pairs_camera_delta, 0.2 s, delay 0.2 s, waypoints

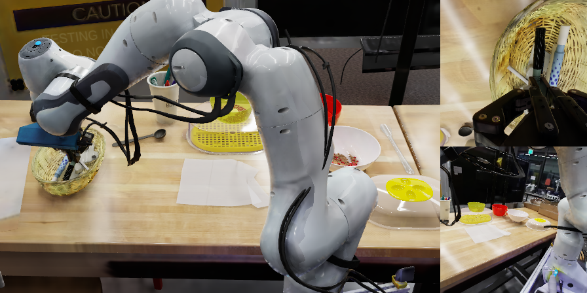R -359 25 1425, 4 65 76, -98 -11 14, 10. Camera 917, 0 -81 -59

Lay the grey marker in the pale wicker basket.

position x=-5 y=+8 z=+11 rotation rx=-0.2 ry=+0.0 rz=-0.3 grip=-10
